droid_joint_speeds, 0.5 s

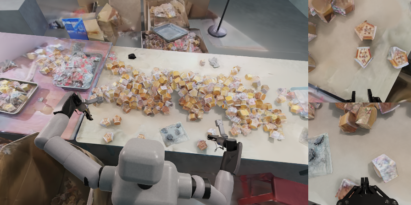R joints -7 37 23 -94 3 57 54, 423 -422 87, 53 25 -81, 22 -96 -15, 0. L joints -102 63 127 -64 -33 20 -66, 456 481 146, 5 -10 -99, -88 -48 1, 29. Camera -116 -28 1276, 56 3 -83, 9 -100 2

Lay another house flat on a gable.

[0.05, -0.04, -0.06, 0.17, -0.02, -0.15, -0.04, 1.00, 0.00, 0.00, 0.00, 0.00, 0.00, 0.00, 0.00, 0.57]
